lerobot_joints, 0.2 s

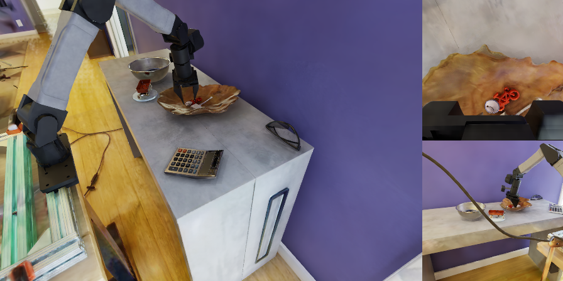R joints 18 135 99 -44 -6 -46, 439 126 34, 15 16 -98, 89 -45 6, 40. Camera 118 -530 433, 41 65 -64, 83 -56 -4
{"j1.pos": 17.7, "j2.pos": 134.6, "j3.pos": 99.1, "j4.pos": -43.5, "j5.pos": -5.9, "j6.pos": -45.5, "grip.pos": 54}

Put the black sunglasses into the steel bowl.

{"j1.pos": 17.6, "j2.pos": 133.9, "j3.pos": 99.4, "j4.pos": -44.0, "j5.pos": -6.2, "j6.pos": -45.5, "grip.pos": 54}
